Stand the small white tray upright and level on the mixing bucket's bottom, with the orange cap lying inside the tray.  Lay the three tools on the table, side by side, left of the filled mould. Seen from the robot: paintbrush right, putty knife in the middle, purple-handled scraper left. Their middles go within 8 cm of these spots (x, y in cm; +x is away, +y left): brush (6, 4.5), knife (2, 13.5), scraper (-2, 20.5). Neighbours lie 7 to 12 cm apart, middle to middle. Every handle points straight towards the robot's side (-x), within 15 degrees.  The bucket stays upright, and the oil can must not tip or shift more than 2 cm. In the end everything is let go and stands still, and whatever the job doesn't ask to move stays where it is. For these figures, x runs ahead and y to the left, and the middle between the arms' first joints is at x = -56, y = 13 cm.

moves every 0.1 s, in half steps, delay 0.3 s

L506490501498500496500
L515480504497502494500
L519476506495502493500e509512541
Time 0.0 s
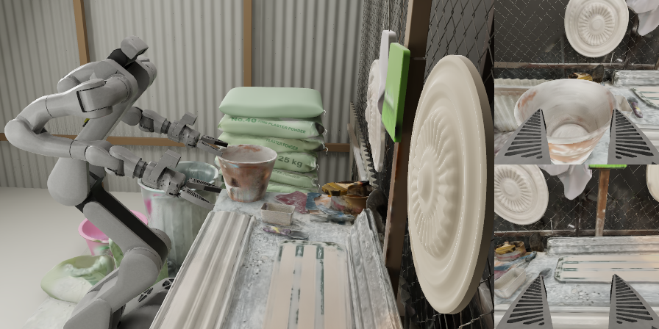C521 R475666613593535487486502401118e317618653 L477667739593534485484499401118e322598757

L521474504495502491500e510512547
L520474500495504491500
L512484501497502494500
L512484501497502494500
L516480502495502495500e509512523
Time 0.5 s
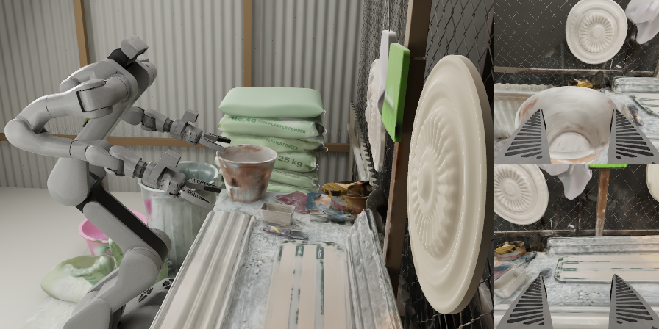C521 R475666613593535487486502401118e317618653 L481661741594528482483497402118e324600762

L521476504493502493500e511516527
L520478502495504493500
L521478504495504493500
L520476502493502493500
L518480502495502493500
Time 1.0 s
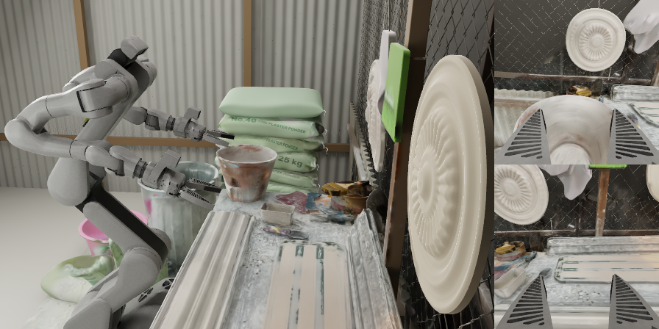C521 R475666613593535487486502401118e317618653 L485656742595522480481494402118e325603765

L521484504495504495500
L525484503494506497500
L526486501492508497500
L526484499492508497500
L522486501494506497500
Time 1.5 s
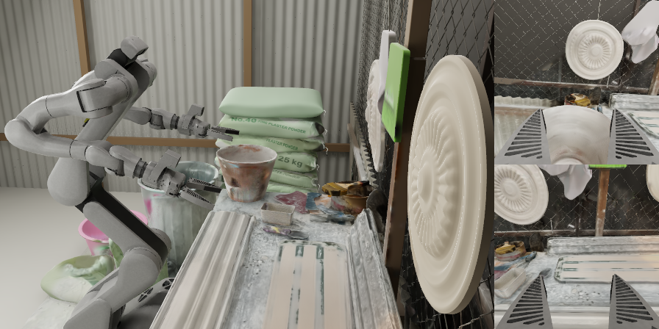C521 R475666613593535487486502401118e317618653 L490652743596517477478490403118e328609768

L524492499496504500483
L528498499497504504483
L532496498497506504491e529524541
L532494498497506504500e534524544
L530498496499506504500
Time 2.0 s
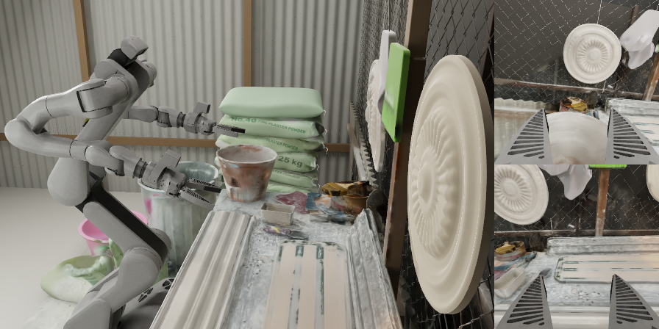C521 R475666613593535487486502401118e317618653 L496650744595516471474486405100e332615774

L530498496499504504492
L530496498500502504492
L532496498500502504495
L532494496501502506500
L530494498
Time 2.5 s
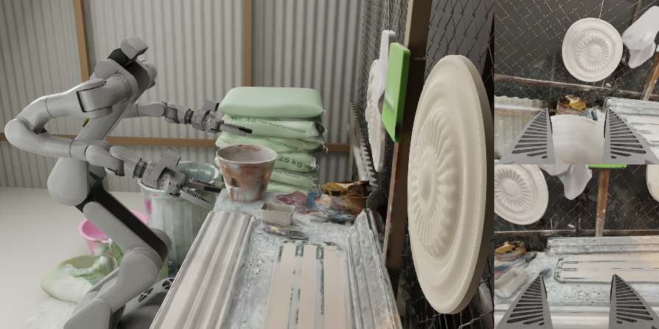C521 R475666613593535487486502401118e317618653 L503650744593520468471483406091e339621781

L528494497502502504494
L530496498503500506494e543516535
L532498498503500506495e547516537
L532498494503502506500
L530498498503502506500
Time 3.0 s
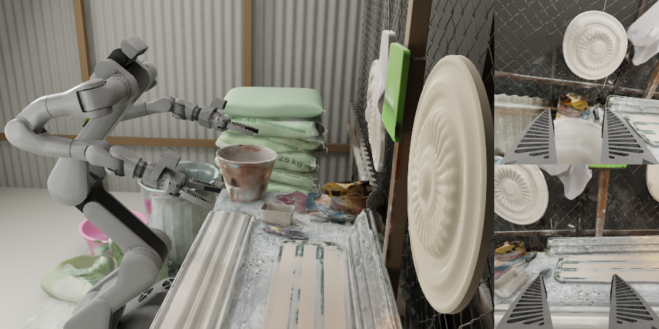C521 R475666613593535487486502401118e317618653 L510650745592525468472482406085e348626788

L530500500503500506493
L530502500503500506493
L532500500503500506500
L532500500503500508500
L530500500503500506500
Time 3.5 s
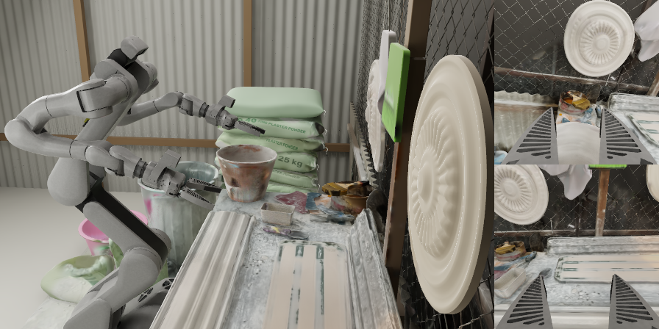C521 R475666613593535487486502401118e317618653 L517650744590531468473483405078e359631794

L530500500503500506495
L530504498501500508495
L532504498503500508500
L534504498503500508500
L530502498503500506500
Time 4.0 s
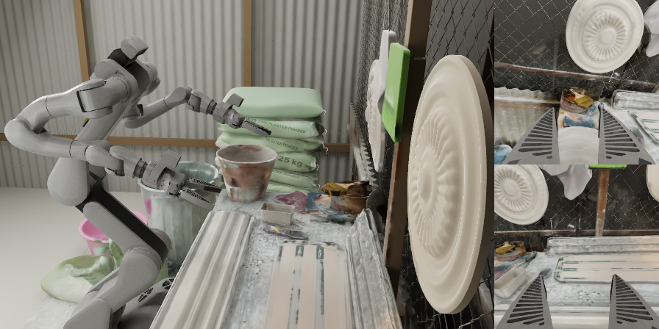C521 R475666613593535487486502401118e317618653 L524651744588537469474482405073e372634799

L530504500503500506494e553492520
L528508499501500508494e555490521
L530510500503500510500
L530508500503500510500
L528504501503500508500
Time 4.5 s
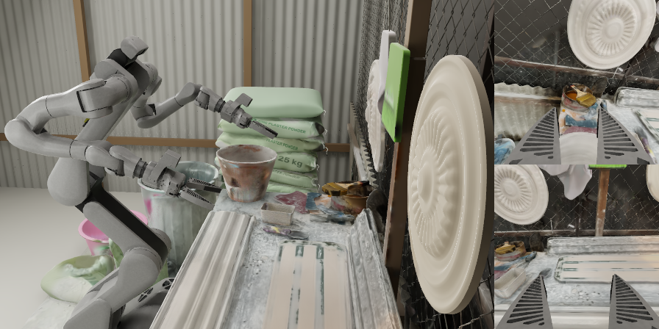C521 R475666613593535487486502401118e317618653 L531654744585544470476482405067e386635803

L528506501501500508495
L528510499501500508495
L530510500501500508500
L530508500501500508500
L526506501503500508500
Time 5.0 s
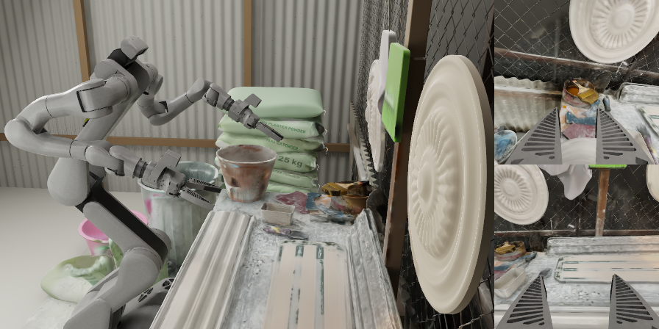C521 R475666613593535487486502401118e317618653 L537657743581551471477481404062e399632806

L526508501503500508495e544470513
L528510501501500508495
L531510502501498508500
L531508502501498510500
L529506503501500508500
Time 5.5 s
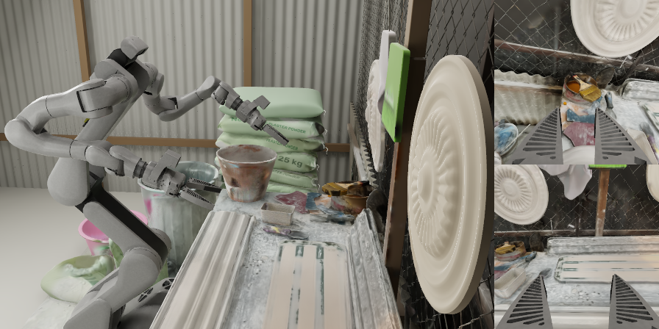C521 R475666613593535487486502401118e317618653 L543661742576558471478480404057e410628808

L529504505501500506500
L524510499501500508495
L526510501501500508495
L531508502501500508500
L526508501501500508500e540466501
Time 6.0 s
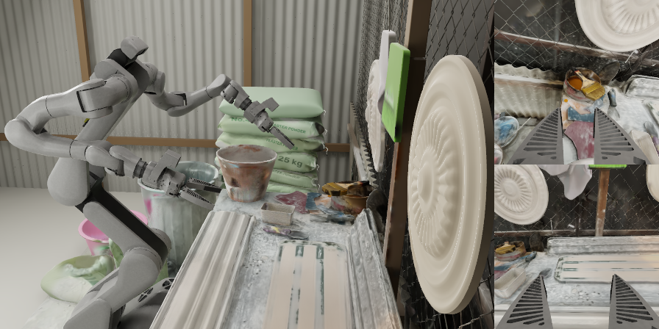C521 R475666613593535487486502401118e317618653 L549665741571564471480479404056e420622809

L527506503501498508500e538466499
L529506505501498508500
L531506502501498506500
L530506500501500506500
L526506499501500508500
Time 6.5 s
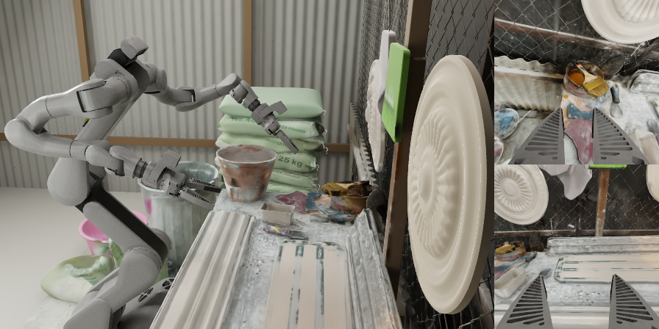C521 R475666613593535487486502401118e317618653 L554670741565571472482478404053e430617808

L526506499501500508490e537476491
L528506497499500506490e535476492
L530504500499498506495
L528506499501498506500
L524508495501500506500
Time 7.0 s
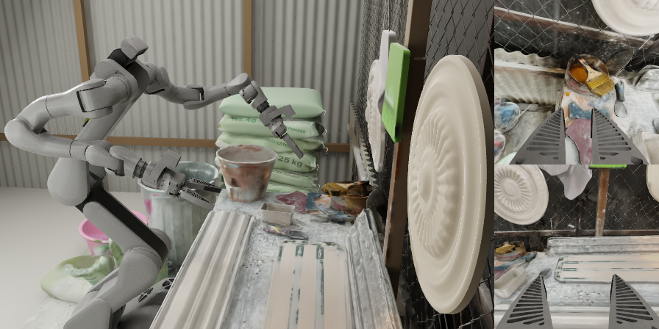C521 R475666613593535487486502401118e317618653 L559675740559576472483478404042e440614805

L524510495501500506495e533480486
L526514499501500506495e535476486
L531504502500498504500
L531506502503498506500
L524512499503500506500
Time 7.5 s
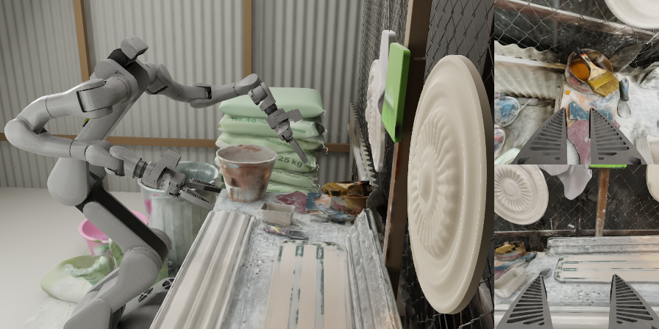C521 R475666613593535487486502401118e317618653 L563680739554580473485478404039e447612801

L526512497502500504492
L522516495502500504492e526482485
L521518493504500503500e528480484
L531508502
L528508499502498500500
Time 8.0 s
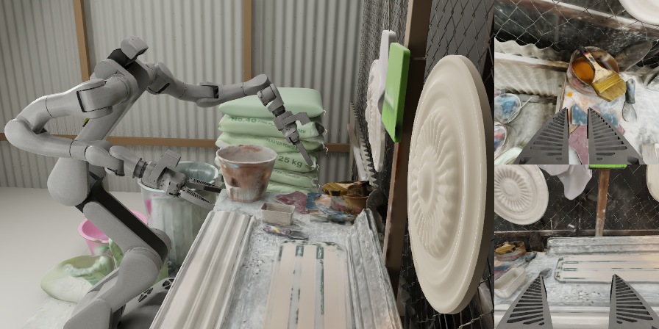C521 R475666613593535487486502401118e317618653 L568686738549583475486479403029e456609796

L520516496504498500500
L517520494508500499500
L518524496510500497500e516496486
L520522498507500495500e514494486
L522512501507500495500
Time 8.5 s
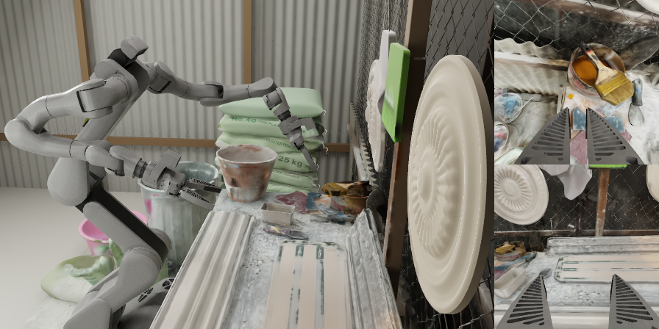C521 R475666613593535487486502401118e317618653 L573690737549585479487483402029e461608792

L520514500507500495500
L520520496507500495500
L518524496507498495500
L518526496507498495500
L514524498508500497500
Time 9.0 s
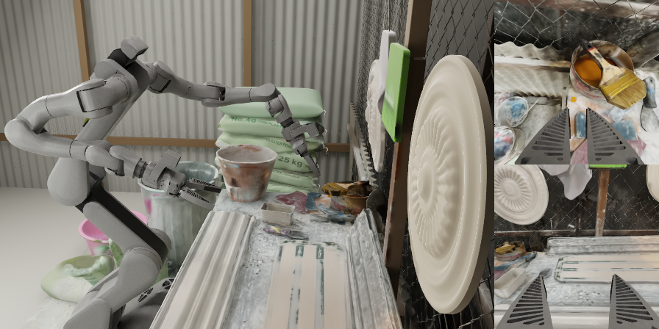C521 R475666613593535487486502401118e317618653 L577695737552584485486491401029e464608789

L514524498506500499500
L518522498
L522520497504500500500
L520518498
L520514496502500500500
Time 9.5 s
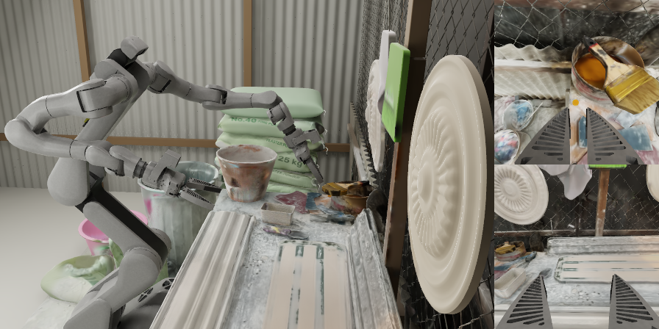C521 R475666613593535487486502401118e317618653 L581702736553584489486496401029e466610785

L512506499
L512506499
L512510501502498500500
L514512500
L514508500
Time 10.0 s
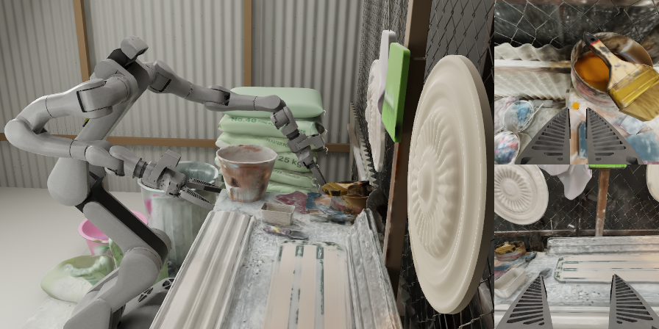C521 R475666613593535487486502401118e317618653 L584706735553584491486498401029e469610780

L512508501
L510508501
L510506501
L510506501502500500500
L508504501
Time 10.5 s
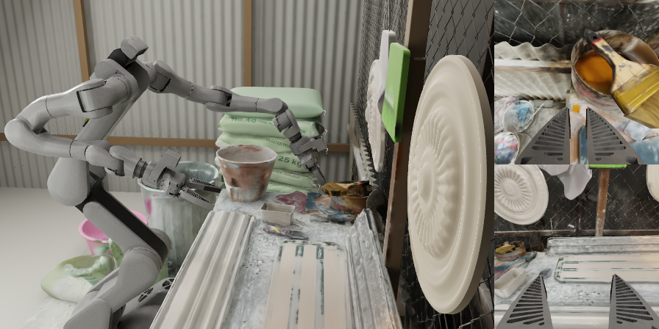C521 R475666613593535487486502401118e317618653 L586709735553585492487498401029e471610777

L508504499
L508506501
L508508501
L506506501
L506506501
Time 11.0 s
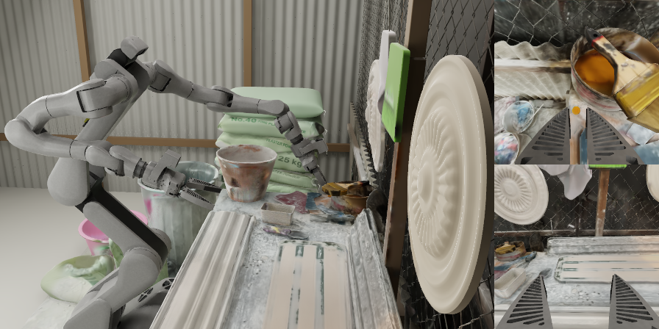C521 R475666613593535487486502401118e317618653 L587711735552585492487499401029e472610775

L506508501
L506508501
L508506501
L506502501
L504500501
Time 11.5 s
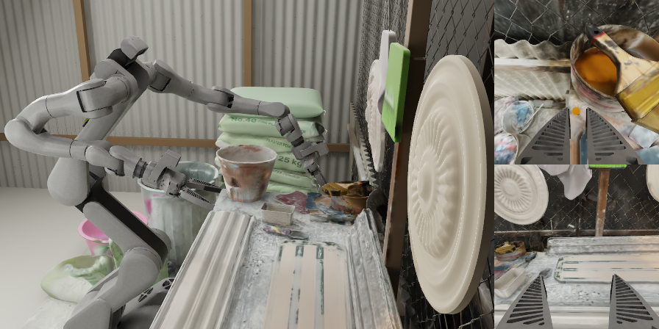C521 R475666613593535487486502401118e317618653 L588713735552585492487499401029e473610774

L502498504
L502498502
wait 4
L506502501
L508504501
L508506501
L506504499
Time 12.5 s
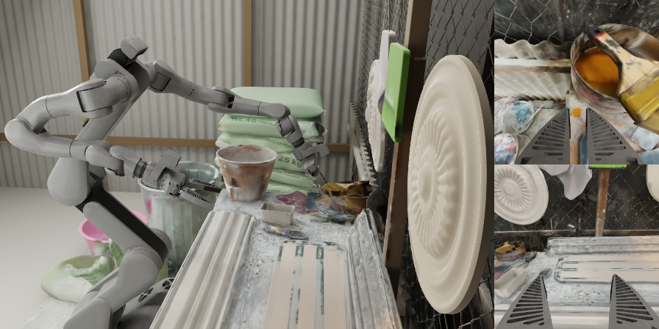C521 R475666613593535487486502401118e317618653 L589714735553585492487499401029e474610772

L506504499
L508504499
L508506501
L506506499
L502508500
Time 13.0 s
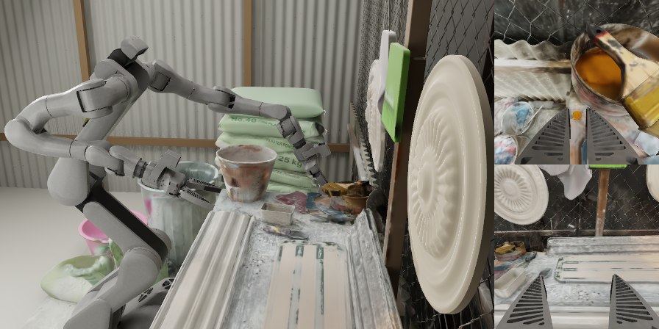C521 R475666613593535487486502401118e317618653 L591715735553585492487499401029e475610770

L500506500
L500508502
L498510502
L498510500
L498508500
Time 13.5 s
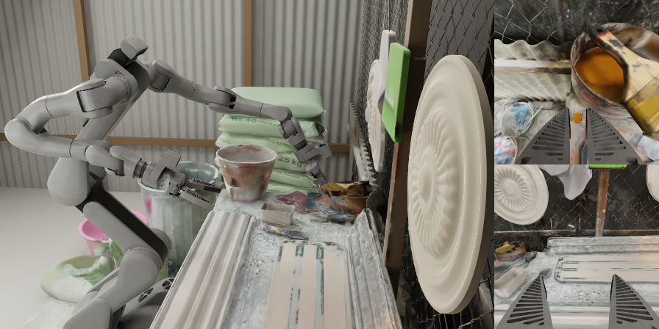C521 R475666613593535487486502401118e317618653 L591716735553584492487499401029e475609769

L498508500
L498506502
L498504500
hold
hold
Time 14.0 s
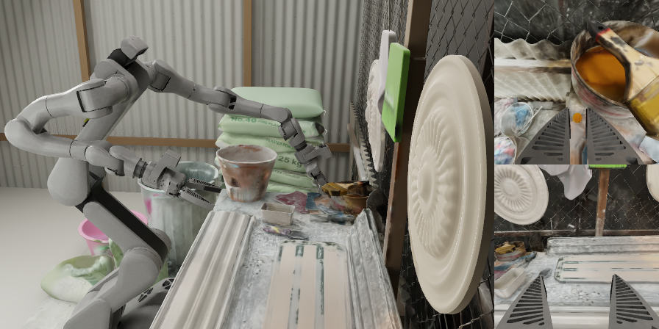C521 R475666613593535487486502401118e317618653 L591717735553584492487499401029e476609768

L498502502502500502495
L498502502502500502495
L500500500500500500495
L500500500500500500495
L500500500500500500495
L500500500500500500495
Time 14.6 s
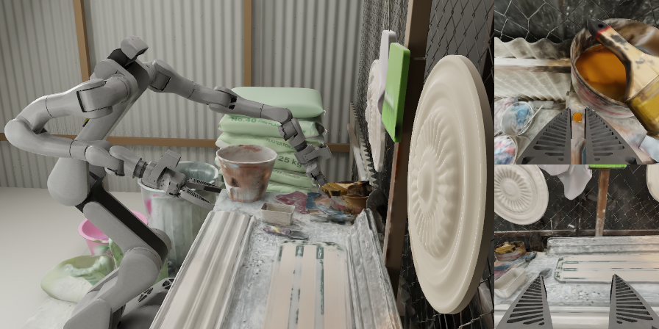C521 R475666613593535487486502401118e317618653 L591718735553585493487500401024e476609767

L500500500500500500495
L500500500500500500495
L500500500500500500495
L500500500500500500495
L500500500500500500495
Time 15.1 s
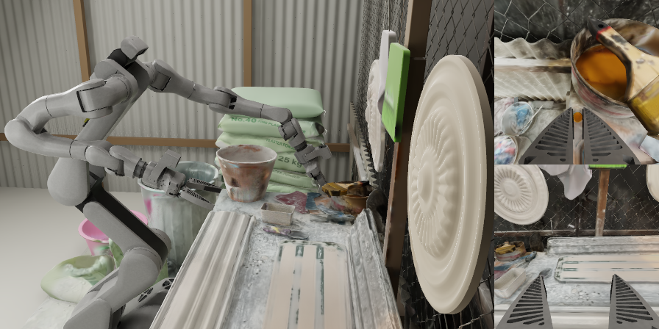C521 R475666613593535487486502401118e317618653 L591718735553585493487500401016e476609767

L500500500500500500508
hold
hold
hold
L494488501
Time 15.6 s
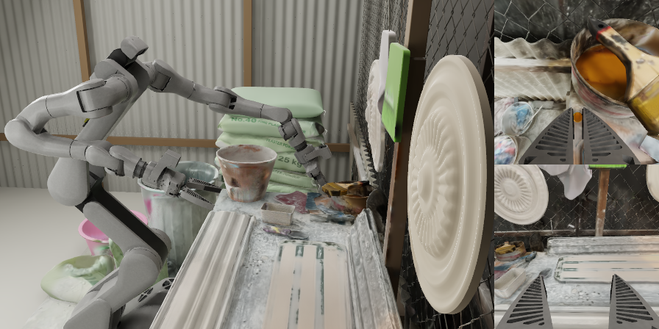C521 R475666613593535487486502401118e317618653 L591718735553585493487500401015e476609768

L490478501
L486476500
L484476500
L486478500
L482480498
L479482496
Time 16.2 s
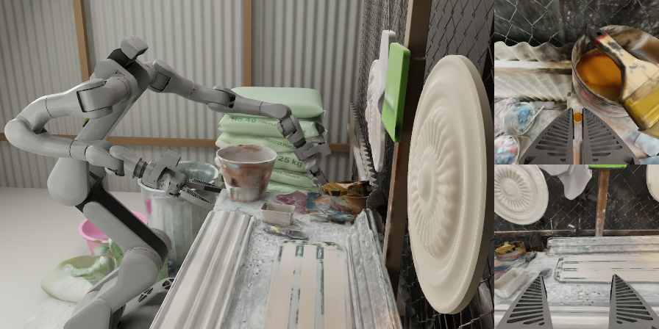C521 R475666613593535487486502401118e317618653 L590712735553584493487500401015e474609772

L477482495
L475482495
L475480495
L475482497500502504500
L483490496
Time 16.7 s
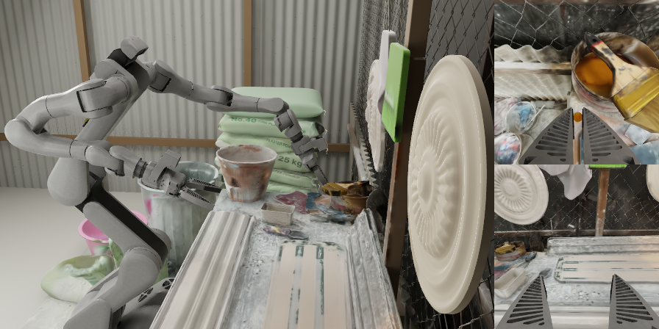C521 R475666613593535487486502401118e317618653 L586706735553584493487500401015e471610777

L485490490
L482484482
L475488481500502504500
L473492481
L477488479
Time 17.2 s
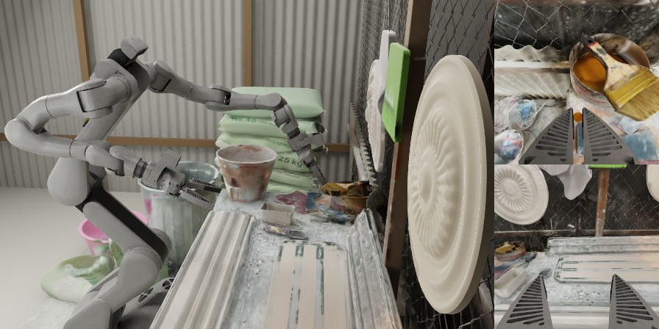C521 R475666613593535487486502401118e317618653 L582702733552585493487500401015e470610780

L477490477499502504500
L475496477
L479492474500502504500
L476492473
L478494472500502504500
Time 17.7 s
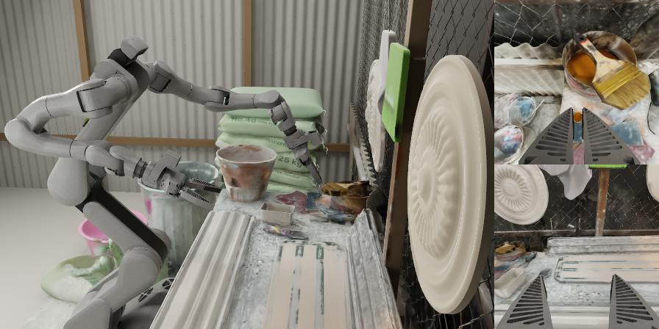C521 R475666613593535487486502401118e317618653 L577700730550587494486501401015e469611780

L476496473499502506500e508488497
L476496473499504506500e508482499
L485486480
L485486476500502502500
L481494476
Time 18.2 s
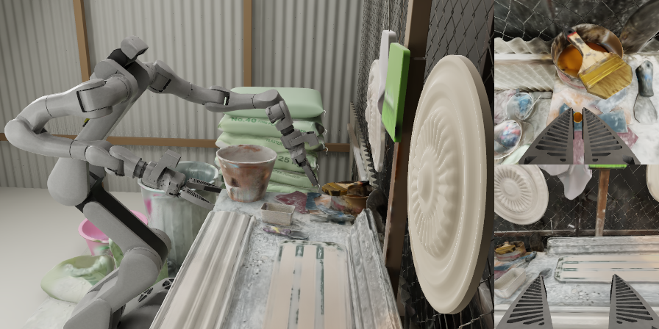C521 R475666613593535487486502401118e317618653 L571699724546589493484501401015e470611779

L479496474500502504500e510480497
L476496473e512474497
L487484479500500502500
L487486477500502504500
L483494474
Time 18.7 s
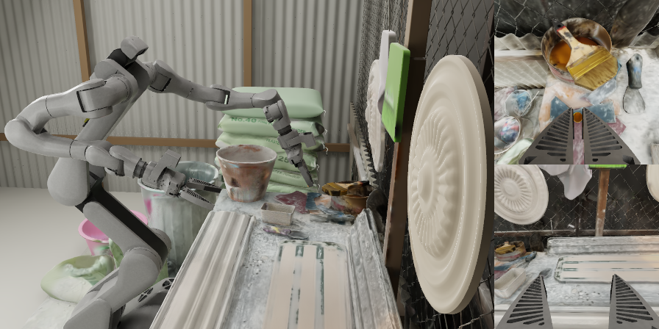C521 R475666613593535487486502401118e317618653 L566698718543590494482501402015e471608778

L481494476500502504500
L485488478
L489482479500500502500
L487486477498502502500
L491484479498502502500
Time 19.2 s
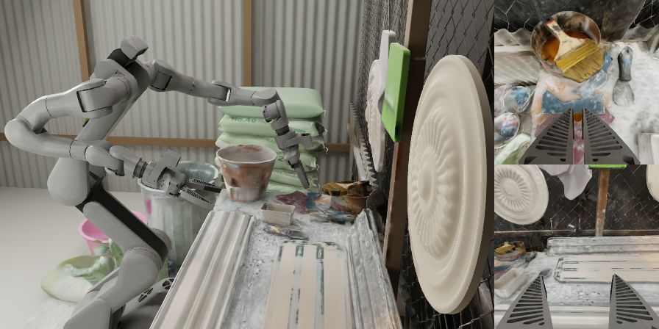C521 R475666613593535487486502401118e317618653 L561698713540591494481502402015e474602777

L483494478e511464491
L481492476500502504500e512460486
L489482473
L486486471500502504500
L479498474e510472483
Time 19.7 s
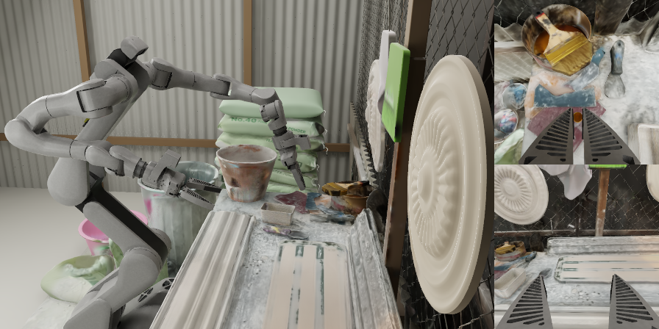C521 R475666613593535487486502401118e317618653 L556698709537593494479502402015e476595775

L485492476500502504500
L484488472
L478496472499502504500
L479496474499502504500
L481496476500502504500e509470479
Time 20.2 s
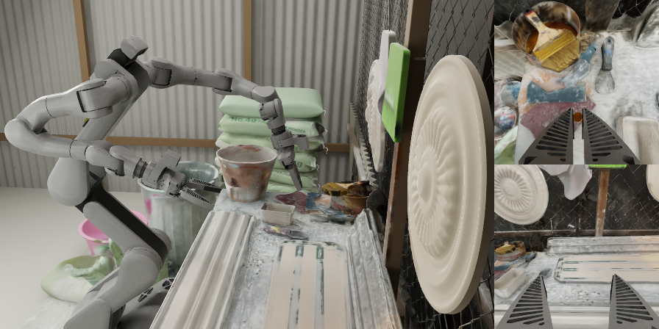C521 R475666613593535487486502401118e317618653 L552697703534594494477502403015e478589771

L481496476500502504500e509466477
L486486469499502504500
L482490468
L479498474500502504500
L477500477501502506500e507470475
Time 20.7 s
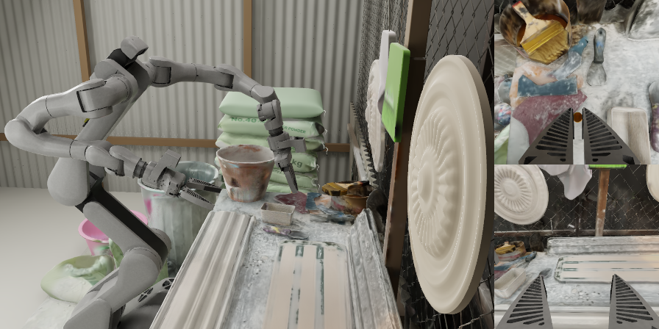C521 R475666613593535487486502401118e317618653 L547696698530595494476501403015e480584767

L477500479501502506500e506462471
L489486473
L484490472498502502500
L477498475501502506500e505474471
L477500479501502506500e504468467
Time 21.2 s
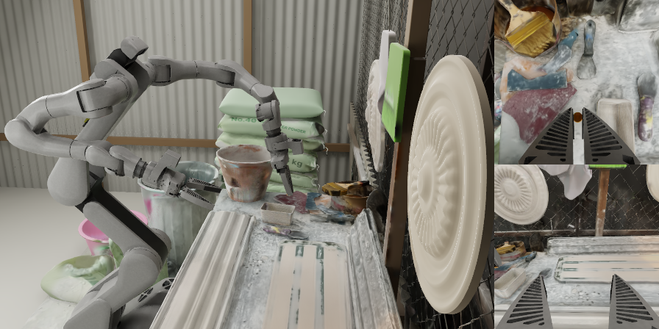C521 R475666613593535487486502401118e317618653 L543696693527596494474501403015e481580762

L489488473498502502500
L487490473498502502500
L481498478500502504500e502474469
L482500482e502468466
L493490479500500502500
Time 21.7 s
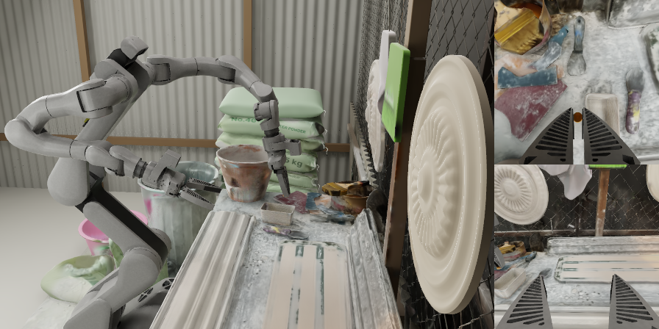C521 R475666613593535487486502401118e317618653 L538696687523597494472501404015e482575757

L489492479
L488498487499500504500
L489498489e497472474
L488498487500500504500e496466468
L498488484
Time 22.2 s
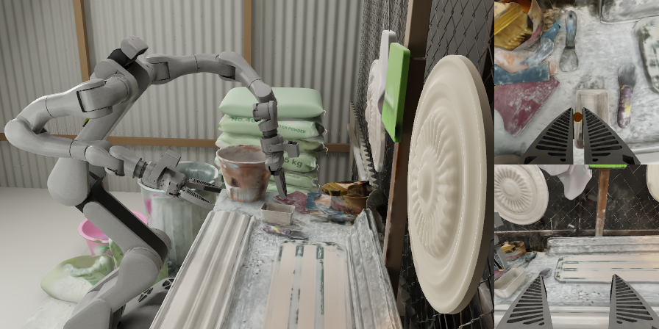C521 R475666613593535487486502401118e317618653 L534697684521598494471501404015e482571751

L496494486
L491500493498500502500
L489500493e496482482
L487500492500502504500e495478476
L492492485
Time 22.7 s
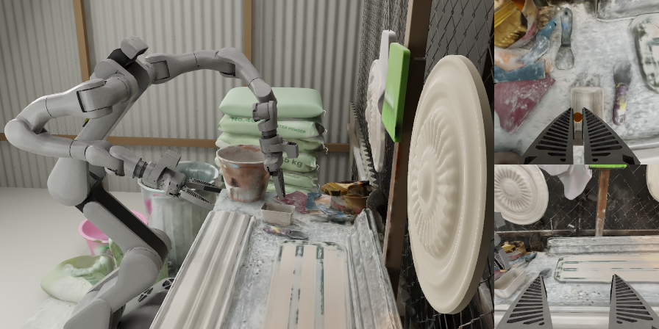C521 R475666613593535487486502401118e317618653 L533696681520598495471501404015e482567747

L492496487
L491500493
L491500493
L489500491500500504500
L489500491e496490484
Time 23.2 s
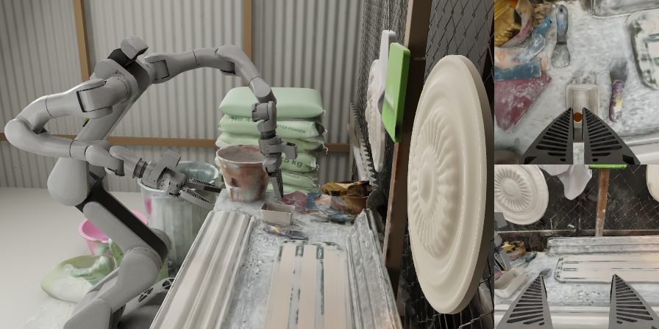C521 R475666613593535487486502401118e317618653 L531696679518598495469500405015e481565744

L491500495e496488486
L498496496
L498496496
L496500499
L496502499
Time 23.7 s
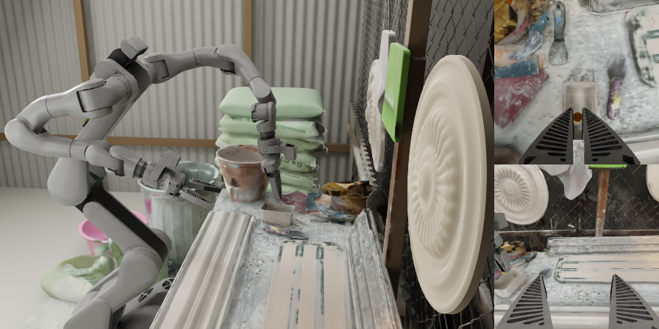C521 R475666613593535487486502401118e317618653 L530696678517598495469501405015e481564742

L496502499
hold
hold
hold
L497506490498504500500
L494514481498506500500
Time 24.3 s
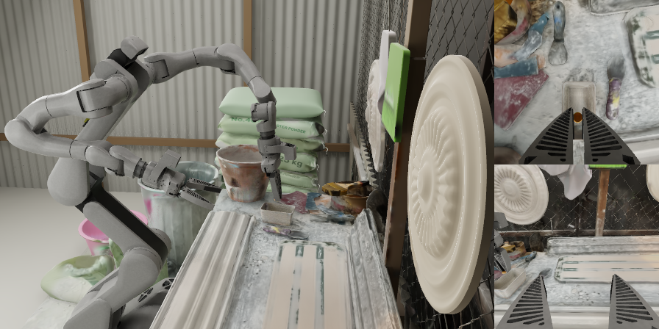C521 R475666613593535487486502401118e317618653 L529696678517598495469500405015e481564741

L494520481502508500500
L496518482502508500500
L496520486500508500500
L499526490
L499530492502504500500
L499530492502504498500
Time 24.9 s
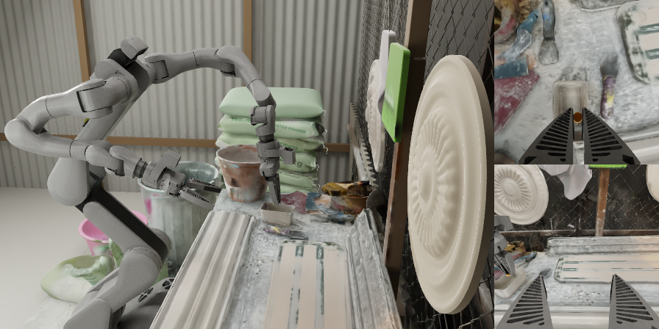C521 R475666613593535487486502401118e317618653 L528700674516599493464499407015e482566738

L498532496
L500534500
L501540512
L504546518
L507556523
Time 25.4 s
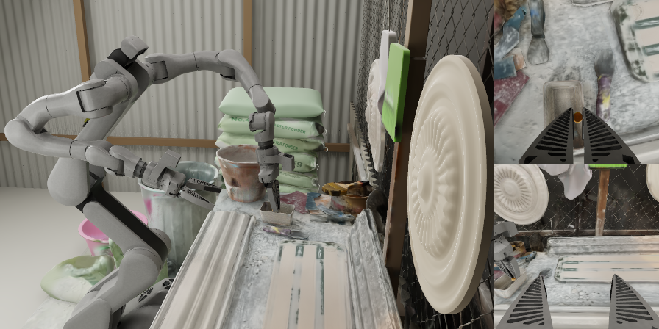C521 R475666613593535487486502401118e317618653 L527704670516598492463498407015e482569735

L507566525
L508564533506502499500
L511560541506502499514
L512554547508500499508
L500500500500500500500
